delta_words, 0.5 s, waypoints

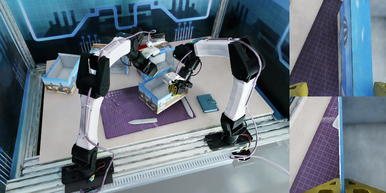R 124 746 712, -46 80 -38, -62 1 78, 2. L 18 706 827, 49 85 20, 61 -16 -78, 61. Camera 856, 0 73 68, 100 1 0

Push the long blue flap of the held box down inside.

R left 1 up 1 away 1 tipleft 1 close 2 L right 10 near 3 tipaway 1 tipleft 1 close 26
